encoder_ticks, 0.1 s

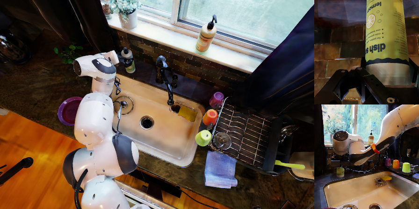R joints 42 54 -8 -66 -58 139 91, 766 445 134, 77 -19 -61, 24 97 -1, 63. Camera 306 55 912, 31 13 -94, 41 -91 1
2528,2661,1959,1301,1384,3631,3086,63

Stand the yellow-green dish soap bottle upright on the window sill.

2528,2662,1959,1301,1384,3631,3086,22
